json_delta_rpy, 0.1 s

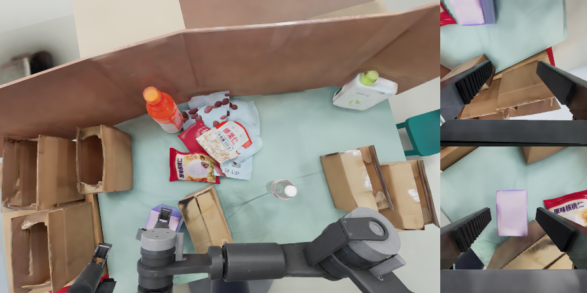R 422 130 159, 15 21 -96, 83 -55 1, 73. L 387 273 237, 14 21 -97, -83 56 0, 73. Camera 526 -94 868, 11 -4 -99, -27 -96 0

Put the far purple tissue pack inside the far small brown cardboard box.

{"right": {"position": {"x": 1.7, "y": -0.4, "z": 5.3}, "grip": 1.00}, "left": {"grip": 1.00}}
